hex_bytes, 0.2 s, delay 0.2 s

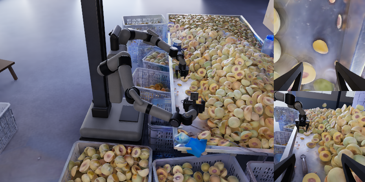R 349 861 1172, 25 -3 97, 96 -9 -25, 76. L 349 995 1641, -1 100 0, -100 -1 6, 53. Base. Camera 1461, 0 56 83, 100 0 0

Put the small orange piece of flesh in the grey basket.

8008008008008008002728288158497DE7E5749818800800800
